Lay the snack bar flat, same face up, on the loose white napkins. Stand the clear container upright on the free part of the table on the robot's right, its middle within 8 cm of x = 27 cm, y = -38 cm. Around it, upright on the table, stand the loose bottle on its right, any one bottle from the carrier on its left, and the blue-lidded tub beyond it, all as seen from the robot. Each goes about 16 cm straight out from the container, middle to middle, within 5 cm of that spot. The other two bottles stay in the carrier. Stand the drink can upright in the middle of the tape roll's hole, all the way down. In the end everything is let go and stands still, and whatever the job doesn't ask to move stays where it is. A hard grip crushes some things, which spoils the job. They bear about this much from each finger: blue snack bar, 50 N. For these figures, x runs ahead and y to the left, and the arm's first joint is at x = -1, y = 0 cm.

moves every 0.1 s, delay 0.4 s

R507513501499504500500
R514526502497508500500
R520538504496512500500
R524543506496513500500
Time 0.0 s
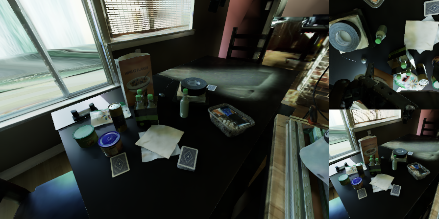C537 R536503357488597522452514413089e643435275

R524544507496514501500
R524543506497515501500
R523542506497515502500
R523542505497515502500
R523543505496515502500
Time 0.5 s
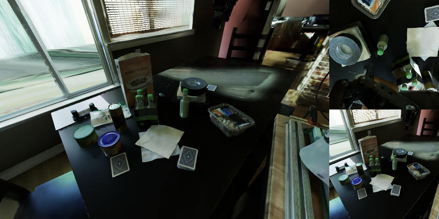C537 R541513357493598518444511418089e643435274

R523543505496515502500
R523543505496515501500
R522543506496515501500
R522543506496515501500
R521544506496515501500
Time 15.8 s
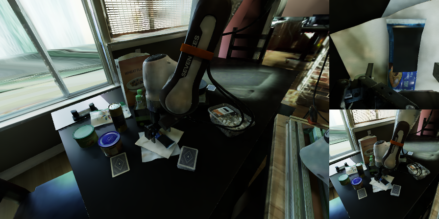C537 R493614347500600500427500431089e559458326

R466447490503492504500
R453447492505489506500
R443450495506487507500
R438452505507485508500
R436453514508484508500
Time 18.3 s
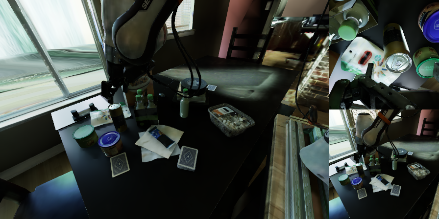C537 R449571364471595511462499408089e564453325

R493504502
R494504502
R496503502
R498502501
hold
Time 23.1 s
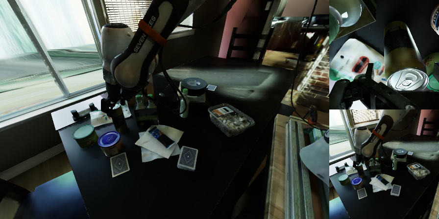C537 R441590367471595512462500407089e554468330

R503499499
R503499499
R503499499
R503499499
R503499499
R503499499
R503499499
R503499499
R503499499
R503499499
R503498499
R502498499
R501499500
hold
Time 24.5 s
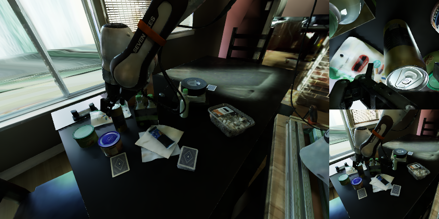C537 R441589367471595512462500407089e554468330

hold
hold
hold
R500500500500499500460
R500500500500499500460
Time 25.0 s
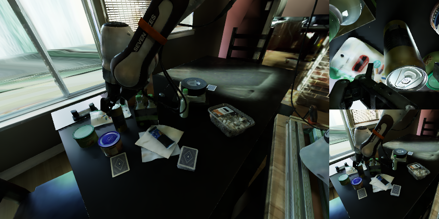C537 R441589367471595512462500407089e554467329

R500500500500500500460
R500500500500500500460
R500500500500500500468
R500500500500500500477
R500500500500500500482
R500500500500500500482
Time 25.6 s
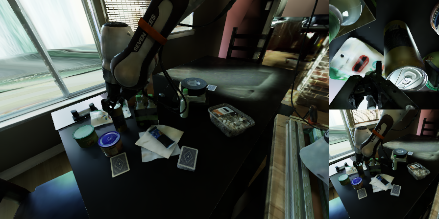C537 R441589367471595512463500407062e554467329

R500500500500500500482
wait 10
R500490500
R500479500
R503461502
R505443503500501500490
R512426506500502500490
R518417508500503501490
R524413510500503501490
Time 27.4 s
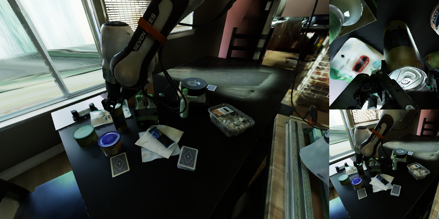C537 R442588367472595512463500407053e555466329

R527414510500504501490
R532420512500504500490
R534425513500505500490
R537441515499506501490
R538455517499506501490
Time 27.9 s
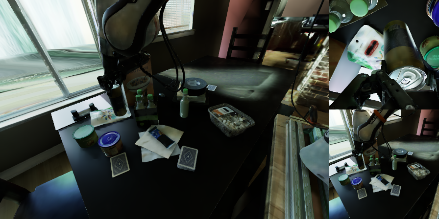C537 R445564372472595513459500409053e564454326

R539469519500506501490
R539478521500507501490
R539484522500507501490
R540485523500507502490
R540487524501507502490
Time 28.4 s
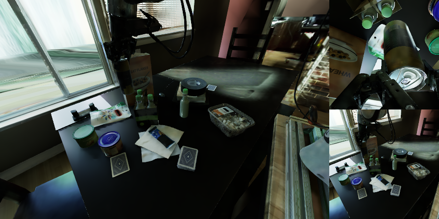C537 R458541378474595514453500412053e577442321

R540488525502507502490
R538491525502508503490
R537493526502508504490
R535495527502507504490
R535495528503507504490
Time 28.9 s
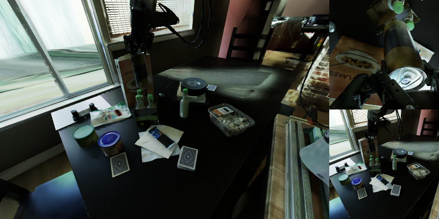C537 R475539387477596515445500417053e585437319

R534495528503507504490
R533495528503507504490
R533495528503507504490
R533495529503507504490
R533495530504507505490
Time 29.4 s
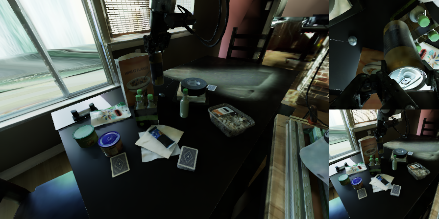C537 R491541396480596517436500423053e591434318

R533495530504507504490
R533495530504507504490
R532494530503507504490
R532494531504507504490
R532494531504507504490
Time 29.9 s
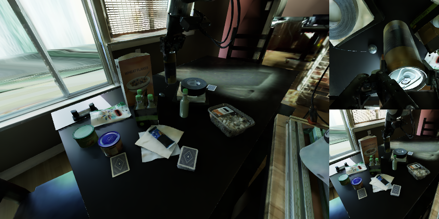C537 R507544405482596519429500429053e596433318

R532495532504507504490
R532495532504507504490
R532495532504507503490
R530494531504507503490
R520493525504505503490
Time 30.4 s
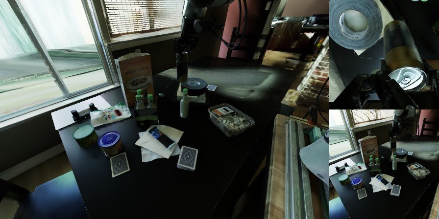C537 R523547414483596521423500437053e599432318

R514494523504504503490
R510496521505503503490
R507497521505503503490
R506497520505502503490
R504497520504502503490
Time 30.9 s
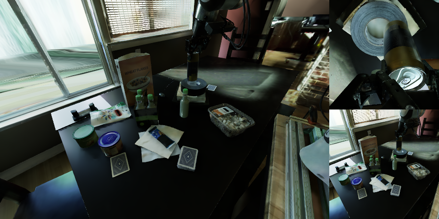C537 R537550422485597522417500444053e601432320

R500496519504501503490
R498497519504501502490
R497499518504501502490
R496501518504501502490
R497502519505501502490
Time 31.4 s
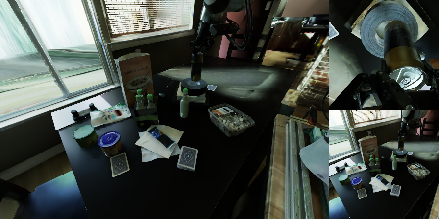C537 R543551425486596523415500447053e602432320

R496501519505501502490
R495499518505500502490
R494496517504500502490
R493494516504500502490
R493493516504500502490
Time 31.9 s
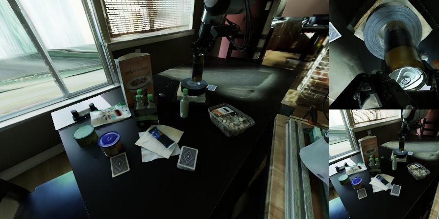C537 R545553426486596523415500448053e602433321

R493493516504500502490
R493494514504500502490
R495496512
R496498508
R498500504
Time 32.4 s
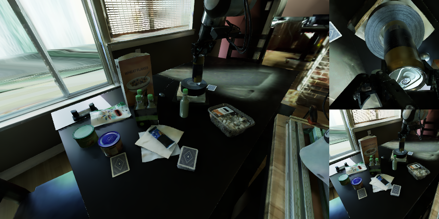C537 R545554427486596524414500448053e601433322

R499500502
hold
hold
hold
hold
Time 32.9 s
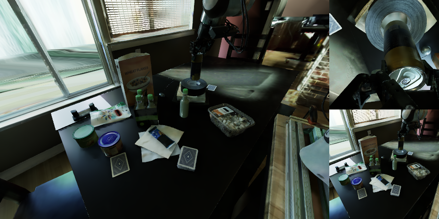C537 R543552430484595527414500448053e601434323

R499514500
R497527500
R497528500
R497533499
R497531498
R497527497
R497523497
R497515496
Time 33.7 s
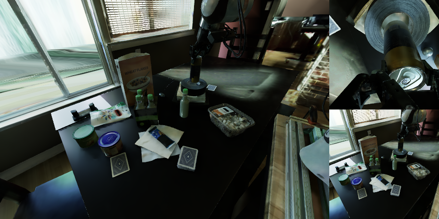C537 R543558431484595527414500448053e599435326

R496512496
R496509496
R496509496
R497510496
R497511496
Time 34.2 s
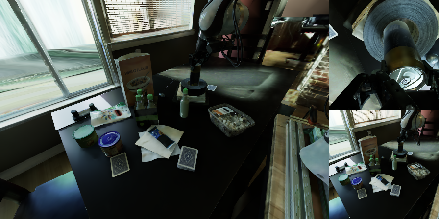C537 R543567432485595527414501449053e596438332

R497511496
R497509495
R497507495
R497507495
R497507494
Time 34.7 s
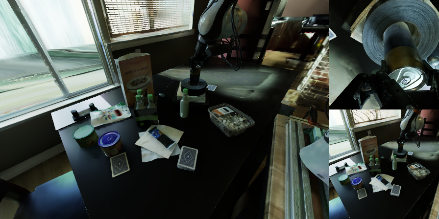C537 R543570432485595527414501449053e595440333

R498507494
R498507494
R498506494
R499506494
R499506494
R500506495
R500506495
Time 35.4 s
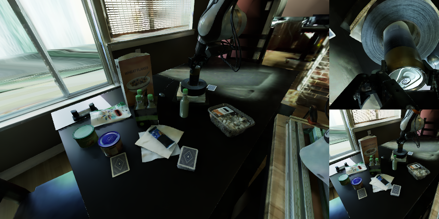C537 R543571432484595528414501448053e594440334

R500505495
R500505495498500500532
R500505495498500500532
R500505495498500499531
R502502498499500499522
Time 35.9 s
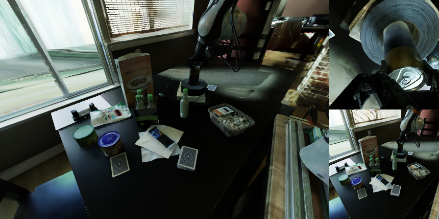C537 R542571432484595528414501448053e594440334

R503497502500500499514
R503494503501500500505
R503494503
R503494503
R502494502
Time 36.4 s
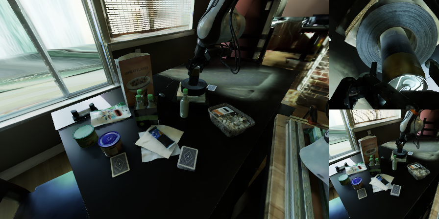C537 R542574430484595526415499448082e594441335

R501495501
R501496500
hold
hold
R501501498
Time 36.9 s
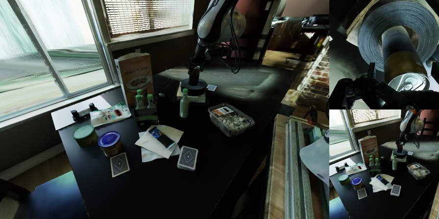C537 R542573430484595526414500448085e594441335

R501502498
R502494496
R503486493
R505472488499499499500
R506460483498499498500
R502460476496494493500
R497464471495490489500
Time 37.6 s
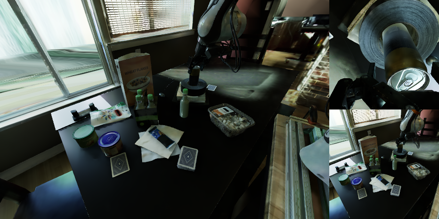C537 R542571431483595527414500448085e595440333

R490477468493487486500
R485488469492485483500
R482496473492484482500
R480501478492484481500
R479504480492483481500
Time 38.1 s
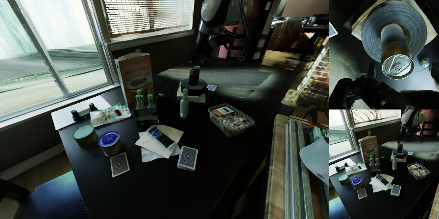C537 R543560425488597523419504441085e598435326

R477507482492482481500
R475510484491481481500
R474513485491481480500
R474515486491481480500
R473516487492481480500
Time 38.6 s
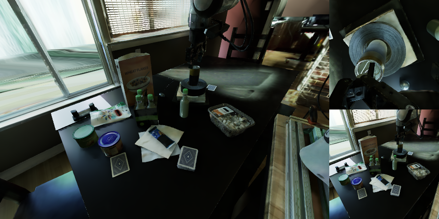C537 R538557413506599512437513424085e597434322

R473517486492481480500
R473517486492481481500
R472517486492480481500
R472516486491480481500
R472516486492480480500
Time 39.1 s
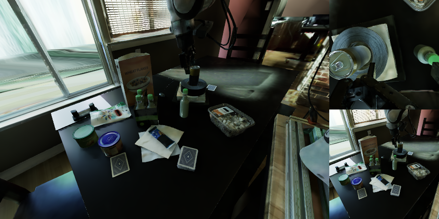C537 R531559403527596505461516409085e588438325

R473516487492482481500
R477514492494487486500
R479513494495489488500
R482511497496490489500
R484510497496491490500
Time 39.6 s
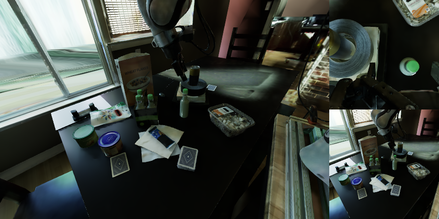C537 R525563394548588504489511401085e577445329

R484510497497492491500
R485509497498493493500
R485509497498494493500
R486508497498494493500
R486508497498494493500
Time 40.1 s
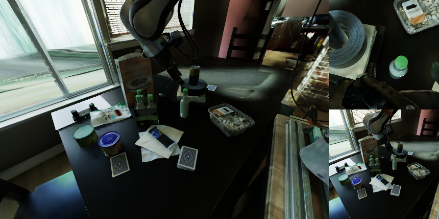C537 R520566390559580506504505400085e569452330

R487509498498495495500
R489508500499496496500
R491507501500498497500
R492506502
R492505502
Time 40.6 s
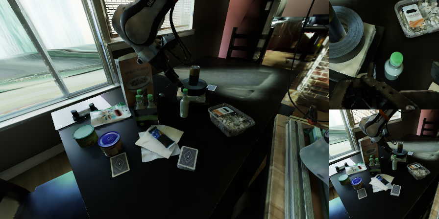C537 R518567388564576508512501401085e565456331

R492505502
R493505501
R495505501
R497503501
hold
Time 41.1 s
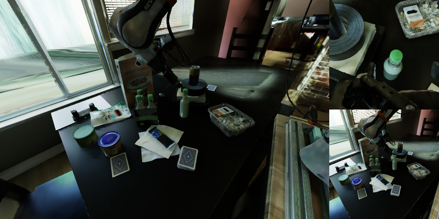C537 R517567388566575509514500401085e563457331

hold
R501498499
R501498499
R502499499
R502499499
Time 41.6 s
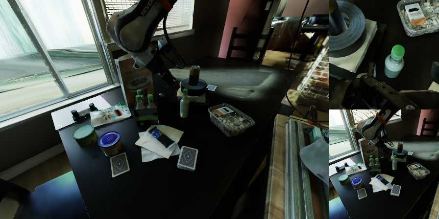C537 R515569388567574510515499401085e561460332

R502499499
R502499499
R502499499
R502499499
R502499499
R502499499
R502499499
R502499499
R502499499
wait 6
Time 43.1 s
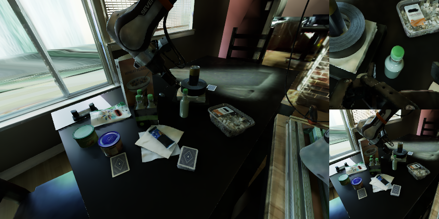C537 R515569388567574510514500401085e561460332

R507511502500500501470
R513519504500500501470
R516523505500500501473
R517523506500499501483
R515519506501499501492
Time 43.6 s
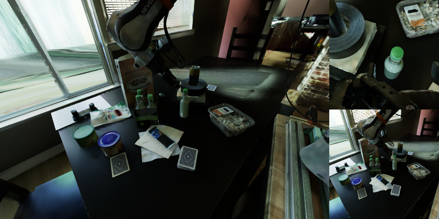C537 R516569388567574510514500401083e562459332

R512516505
R509512504
R507510504
R506508505
R505507505
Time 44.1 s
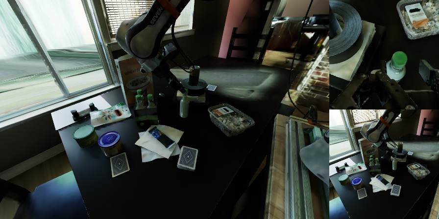C537 R521576388567574509514499401054e563459333

R504505505
R503505505
R503505505
R502504505
R501503505
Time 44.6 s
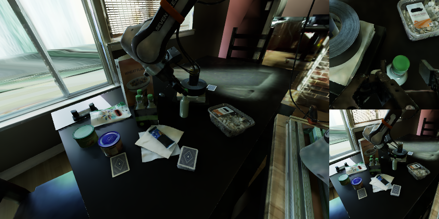C537 R524579389567573509514499401054e563459334

R500502505
R499501504
R499501503
R499500502
hold
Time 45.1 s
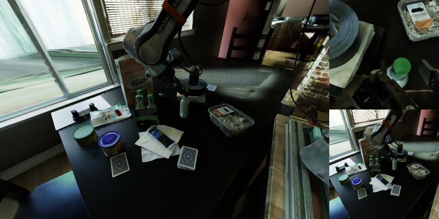C537 R526581389567574509514499401054e564459334

hold
hold
hold
R500500500500500500460
R500500500500500500460
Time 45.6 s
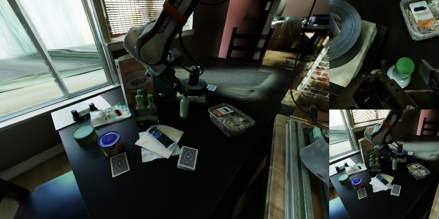C537 R526581390566574510515500401054e564459334

R500500500500500500460
R500500500500500500468
R500500499500500500477
R500500499500500500484
R500500499499500500484
R500500500499500500484
